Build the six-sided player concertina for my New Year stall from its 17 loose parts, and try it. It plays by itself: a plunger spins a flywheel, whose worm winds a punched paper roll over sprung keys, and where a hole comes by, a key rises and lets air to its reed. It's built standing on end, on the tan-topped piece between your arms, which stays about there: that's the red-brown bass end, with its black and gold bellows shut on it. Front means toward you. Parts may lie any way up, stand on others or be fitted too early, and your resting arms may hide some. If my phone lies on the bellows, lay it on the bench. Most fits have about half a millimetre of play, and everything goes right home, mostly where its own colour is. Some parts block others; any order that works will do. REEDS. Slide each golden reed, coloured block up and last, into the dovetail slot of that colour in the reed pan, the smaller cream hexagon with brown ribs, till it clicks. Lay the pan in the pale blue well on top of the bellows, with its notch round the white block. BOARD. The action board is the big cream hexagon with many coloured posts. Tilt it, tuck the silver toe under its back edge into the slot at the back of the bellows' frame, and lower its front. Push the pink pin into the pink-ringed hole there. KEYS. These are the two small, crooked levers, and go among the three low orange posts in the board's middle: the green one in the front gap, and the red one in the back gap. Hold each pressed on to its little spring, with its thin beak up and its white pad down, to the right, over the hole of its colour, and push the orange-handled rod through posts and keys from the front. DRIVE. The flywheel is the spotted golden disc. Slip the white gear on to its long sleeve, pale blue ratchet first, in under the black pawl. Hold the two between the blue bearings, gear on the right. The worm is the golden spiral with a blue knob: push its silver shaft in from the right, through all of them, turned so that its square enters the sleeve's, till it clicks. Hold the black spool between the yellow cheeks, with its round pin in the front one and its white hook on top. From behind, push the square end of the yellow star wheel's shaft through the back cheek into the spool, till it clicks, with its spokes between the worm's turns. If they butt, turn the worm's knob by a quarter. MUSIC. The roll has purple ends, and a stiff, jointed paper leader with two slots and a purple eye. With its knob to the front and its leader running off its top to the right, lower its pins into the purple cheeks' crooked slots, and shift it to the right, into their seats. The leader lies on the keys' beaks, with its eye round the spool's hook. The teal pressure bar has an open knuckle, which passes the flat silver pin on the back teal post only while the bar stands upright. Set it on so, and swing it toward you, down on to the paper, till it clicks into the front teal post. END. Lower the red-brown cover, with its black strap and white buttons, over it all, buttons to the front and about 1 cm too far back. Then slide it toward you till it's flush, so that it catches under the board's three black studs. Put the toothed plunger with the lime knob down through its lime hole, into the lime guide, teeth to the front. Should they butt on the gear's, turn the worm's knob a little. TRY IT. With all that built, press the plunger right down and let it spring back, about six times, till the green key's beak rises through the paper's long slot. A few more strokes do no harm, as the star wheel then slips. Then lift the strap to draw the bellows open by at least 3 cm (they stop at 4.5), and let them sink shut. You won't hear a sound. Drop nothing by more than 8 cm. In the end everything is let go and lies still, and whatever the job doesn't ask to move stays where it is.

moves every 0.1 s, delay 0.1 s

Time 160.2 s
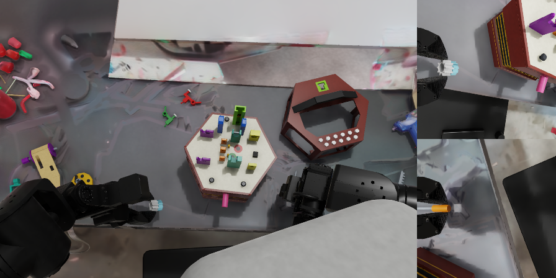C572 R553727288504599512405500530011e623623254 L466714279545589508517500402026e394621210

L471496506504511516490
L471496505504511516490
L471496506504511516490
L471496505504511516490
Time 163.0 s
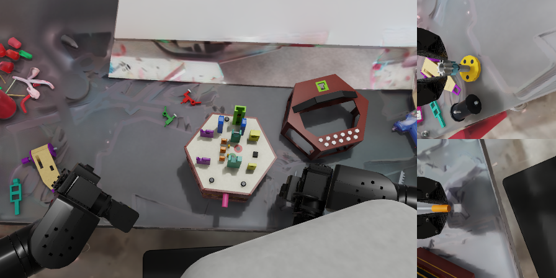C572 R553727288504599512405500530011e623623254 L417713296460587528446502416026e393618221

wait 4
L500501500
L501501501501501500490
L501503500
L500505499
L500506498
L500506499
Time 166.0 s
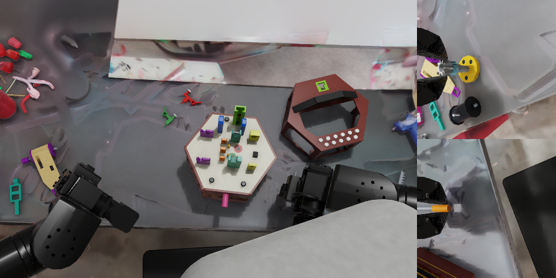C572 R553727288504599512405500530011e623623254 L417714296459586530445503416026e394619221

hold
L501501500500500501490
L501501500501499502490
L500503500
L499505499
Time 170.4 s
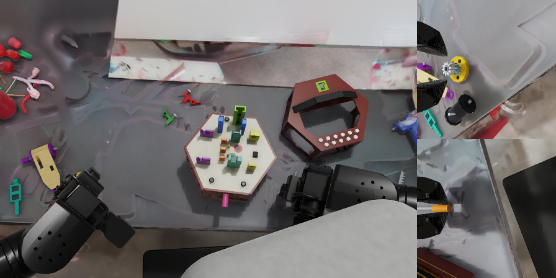C572 R553727288504599512405500530011e623623254 L421715293469590531431501428042e391613220

L495499502495515497521
L493499502494515496519
L492499503494515496511
L492498504498508499506
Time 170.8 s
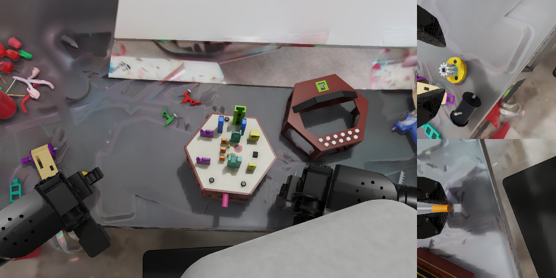C572 R553727288504599512405500530011e623623254 L421716293482594529416501446068e387605220

L494498503
hold
hold
hold
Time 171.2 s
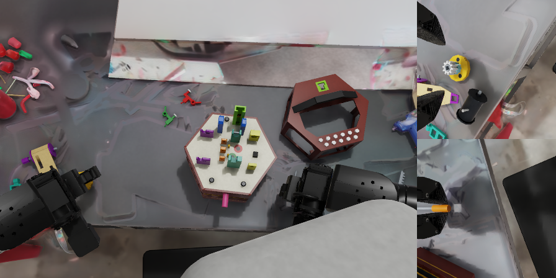C572 R553727288504599512405500530011e623623254 L419715294483594529414500449072e387603220

L499510502
L498519504
L498522503
L498519501
L499515501
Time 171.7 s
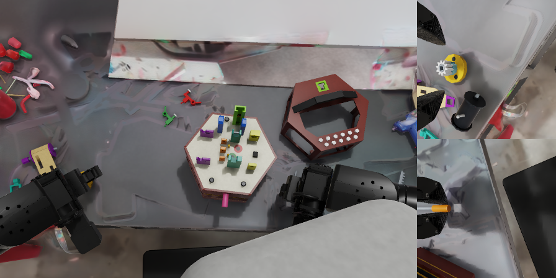C572 R553727288504599512405500530011e623623254 L418721296483594530414501449072e388607221

L499511500
L499509500
L499508500
L500507500
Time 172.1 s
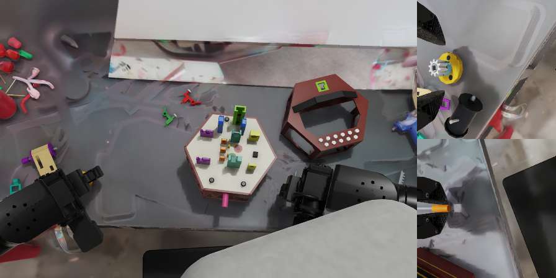C572 R553727288504599512405500530011e623623254 L418725296483594530414501449072e390610222

L500506501
L499507501
L499506501
L499505501
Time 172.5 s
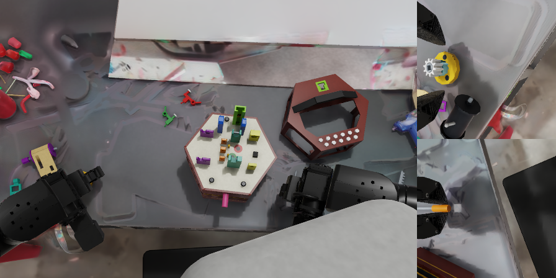C572 R553727288504599512405500530011e623623254 L417728297483594529414500449072e390611222

L500503500499501500460
L500501500499501500460
L500500501500500500460
L500501500500500499460
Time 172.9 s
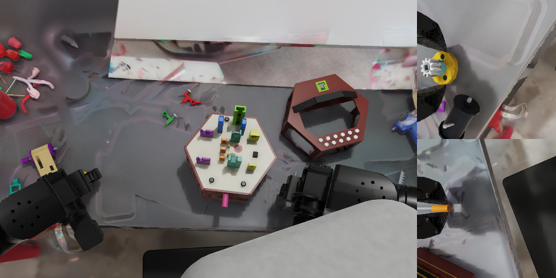C572 R553727288504599512405500530011e623623254 L417728297483594529413500450055e391612222

L500501500500500499460
L499500499500500500460
hold
hold
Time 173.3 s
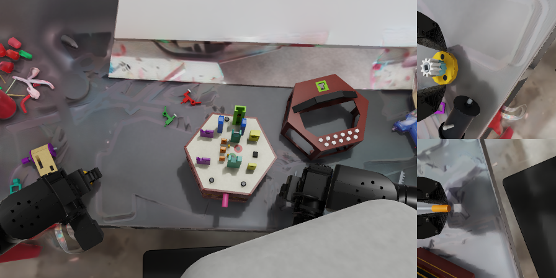C572 R553727288504599512405500530011e623623254 L417728297484594529413501450055e391612222

hold
hold
L504488501500502500490
L507476501500505500490
L515476506501512500490
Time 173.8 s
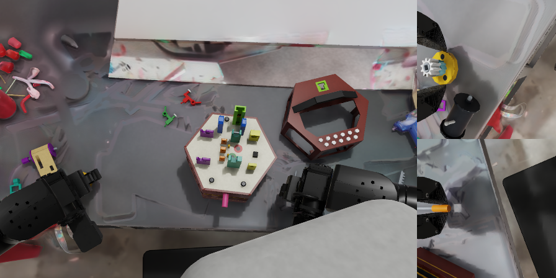C572 R553727288504599512405500530011e623623254 L418726296484594529412500452055e390611222

L521482508501517500490
L525486508501519499490
L524486509501519500490
L523486509501520500490
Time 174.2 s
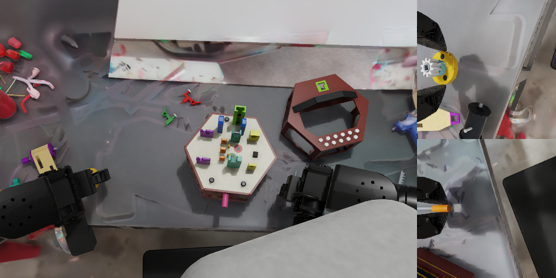C572 R553727288504599512405500530011e623623254 L426720297492595531404500474055e389607223

L525486509502520499490
L525485509502519500490
L526486509501519500490
L527486510501520499490
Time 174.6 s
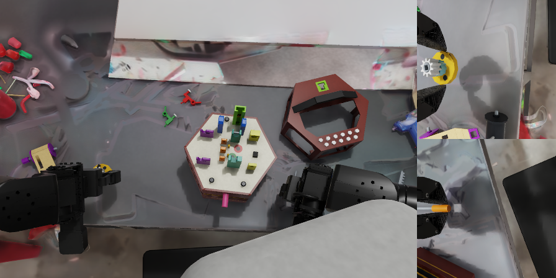C572 R553727288504599512405500530011e623623254 L435716299501595532400500502055e389607225

L525486510502520500490
L525485510502519500490
L527485509501519499490
L526485510502520499490
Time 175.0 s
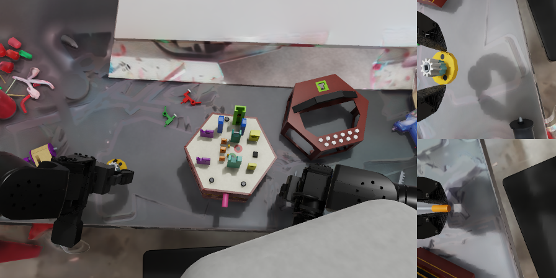C572 R553727288504599512405500530011e623623254 L445711301510595531404501530055e390608230

L525486510502520500490
L525486508501519500490
L527487507501519500490
L526487507502520500490
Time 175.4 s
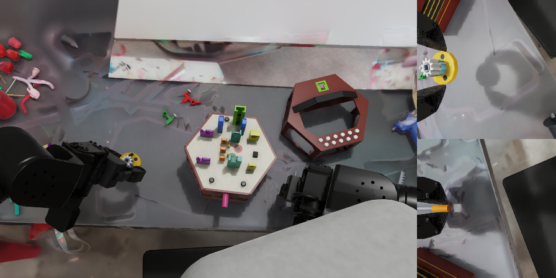C572 R553727288504599512405500530011e623623254 L455707304519594527416501555055e393609236

L527487506501520500490
L526487506501520500490
L526486507501520499490
L525487506501519500490
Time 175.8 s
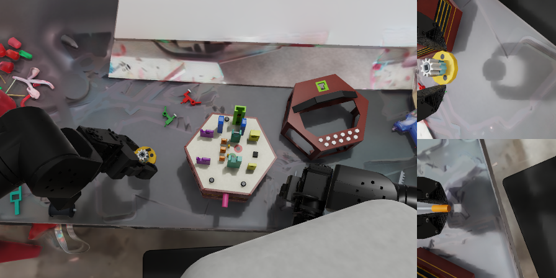C572 R553727288504599512405500530011e623623254 L465702306527594521435501576055e396609243

L525487506501519500490
L527488505501520500490
L525488506501520500490
L526488505501520500490
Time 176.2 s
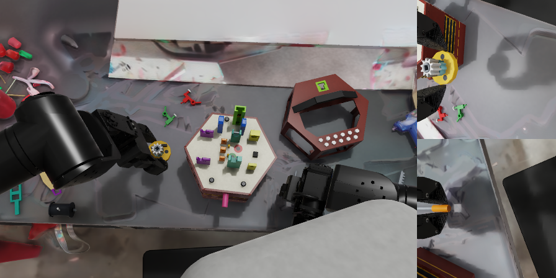C572 R553727288504599512405500530011e623623254 L474698308531594513459501591055e400607250

L524488506501520500490
L514493505501512500490
L512494505501509500490
L513494504501511500490
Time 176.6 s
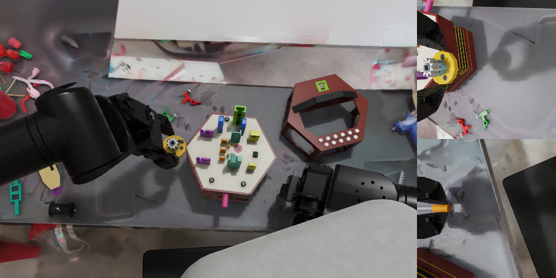C572 R553727288504599512405500530011e623623254 L482694309534594506480501598055e403604257

L515492505502512500490
L508496504501507501490
L507501503500504501490
L507503503
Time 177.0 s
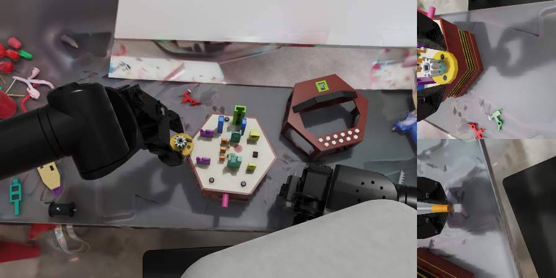C572 R553727288504599512405500530011e623623254 L486692310534594502492501600055e406603261

L507503502501502500490
L505503502
L504504502501502500490
L505504501
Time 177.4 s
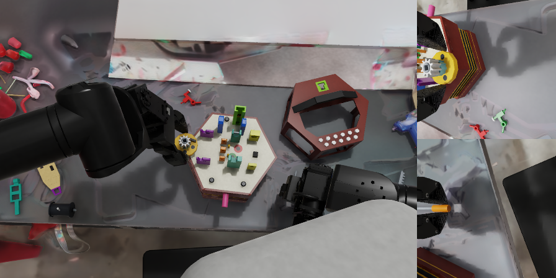C572 R553727288504599512405500530011e623623254 L488694310534594501495500600055e407603262

L505503501
L504502501500501500490
L502502501
L501501502
